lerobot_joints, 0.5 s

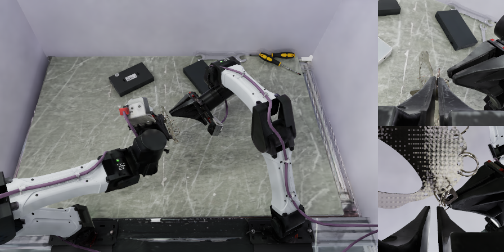R joints 25 130 114 -92 -70 99, 307 25 215, -49 81 -32, -83 -33 45, 8. L joints -62 68 45 5 -60 -38, 273 70 250, 99 -4 -14, 2 -92 40, 3. Camera -177 10 952, 51 -3 -86, -1 -100 3
{"right_j1.pos": 24.5, "right_j2.pos": 130.4, "right_j3.pos": 113.9, "right_j4.pos": -92.4, "right_j5.pos": -70.2, "right_j6.pos": 98.5, "right_grip.pos": 9, "left_j1.pos": -62.4, "left_j2.pos": 68.1, "left_j3.pos": 45.4, "left_j4.pos": 5.3, "left_j5.pos": -59.6, "left_j6.pos": -38.4, "left_grip.pos": 3}

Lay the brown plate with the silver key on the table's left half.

{"right_j1.pos": 24.0, "right_j2.pos": 129.9, "right_j3.pos": 114.9, "right_j4.pos": -96.3, "right_j5.pos": -71.4, "right_j6.pos": 96.4, "right_grip.pos": 8, "left_j1.pos": -62.4, "left_j2.pos": 68.3, "left_j3.pos": 45.0, "left_j4.pos": 4.9, "left_j5.pos": -59.3, "left_j6.pos": -38.1, "left_grip.pos": 0}
